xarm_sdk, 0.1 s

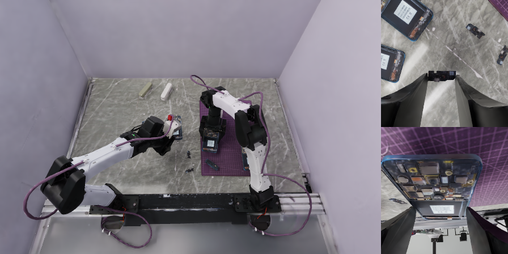R 299 -122 48, -27 -1 -96, -21 -98 7, 72. L 242 90 101, 42 -51 -75, -76 -65 2, 41. Camera -181 10 954, 52 -3 -85, -1 -100 3
right.set_servo_cartesian([299.3, -121.7, 47.7, 175.9, 15.4, -13.1])
right.set_gripper_position(707)
left.set_servo_cartesian([241.9, 90.1, 101.3, 178.8, -41.2, -48.6])
left.set_gripper_position(403)

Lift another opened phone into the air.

right.set_servo_cartesian([287.4, -68.4, 77.3, 178.1, 10.2, -35.7])
right.set_gripper_position(303)
left.set_servo_cartesian([207.7, 37.7, 111.5, 180.0, -42.6, -42.3])
left.set_gripper_position(354)
